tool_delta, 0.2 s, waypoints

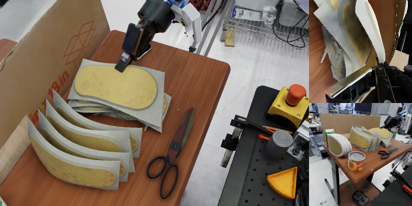R -70 569 509, -55 43 -71, -15 -89 -42, 5. Camera 670, 0 81 59, 100 0 0

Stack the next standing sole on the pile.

R500499501500500500498
